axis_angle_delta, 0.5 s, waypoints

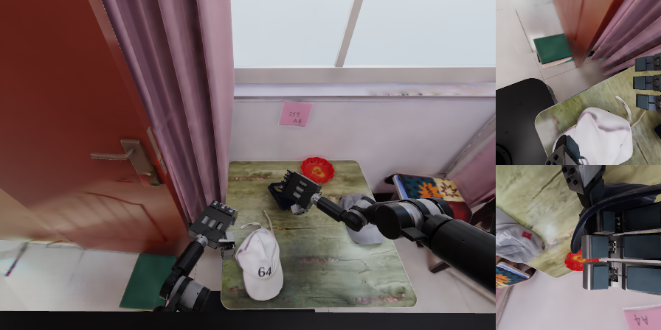R 630 -237 201, 28 -60 -74, -96 -18 -22, 0, tips -113 -76 121, -90 -86 111, -57 -91 106, -34 -107 98. L 399 94 244, -26 14 -96, 93 31 -21, 114, tips -111 41 144, -162 175 127, -136 197 129, -110 216 121. Base. Camera 43 -2 1088, 66 1 -75, 1 -100 0

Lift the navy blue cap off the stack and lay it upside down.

right position: -0.2 -0.1 -0.2; rotation: -0.72 0.64 0.28 0.2; gripper: 1.7; thumb: 0.1 0.3 0.3; index: -0.5 -0.8 1.0; middle: -1.0 -1.5 1.4; ring: -1.0 -1.7 1.4
left rotation: 0.60 -0.18 0.78 0.1; thumb: 0.0 0.0 0.0; index: 0.0 0.0 0.0; middle: 0.1 -0.1 0.0; ring: 0.0 0.0 0.0
base: 0.0 0.0 0.0
